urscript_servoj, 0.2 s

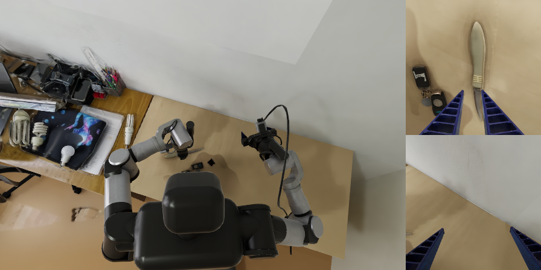R joints 1 -48 -12 -128 -50 60 -84, 440 -312 197, 79 22 -58, 27 -96 0, 103. L joints -72 27 -62 -78 66 89 -71, 386 42 58, -1 8 -100, 99 12 0, 30. Camera 14 -45 1299, 35 -2 -94, -6 -100 0
servoj([0.0163, -0.8445, -0.2109, -2.2283, -0.8741, 1.0454, -1.4746]) # right
rq_move(0) # right
servoj([-1.2525, 0.4750, -1.0870, -1.3611, 1.1528, 1.5604, -1.2374]) # left
rq_move(182) # left

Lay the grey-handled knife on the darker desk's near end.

servoj([-1.2612, 0.4650, -1.0941, -1.3360, 1.1504, 1.5652, -1.2285]) # left
rq_move(168) # left
